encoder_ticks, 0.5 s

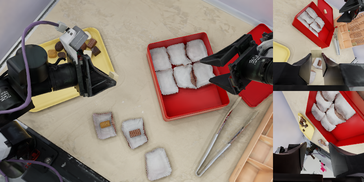R joints 16 128 124 -60 -36 40, 440 -49 170, 15 66 -73, -21 -70 -68, 60. L joints -12 50 29 0 21 -32, 278 163 170, 76 -54 -36, -25 -76 60, 27. Camera 153 -2 751, 22 14 -96, 53 -85 0
2231,3508,3460,1361,1637,2502,60,1906,2620,2372,2050,2285,1686,27

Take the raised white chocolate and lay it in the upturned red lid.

2266,3398,3264,1483,1481,2693,61,1779,2705,2291,2477,2203,1595,21
